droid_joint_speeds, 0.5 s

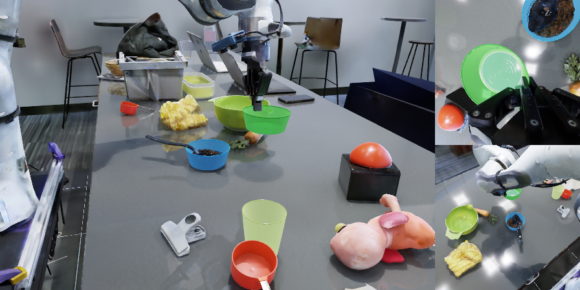R joints 14 16 -8 -104 -15 117 9, 615 8 157, -4 -29 -96, -8 96 -28, 3. Camera 265 -880 435, 25 89 -38, 96 -26 1

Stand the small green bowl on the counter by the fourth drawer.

[-0.05, 0.22, -0.02, -0.10, 0.02, 0.29, 0.11, 1.00]
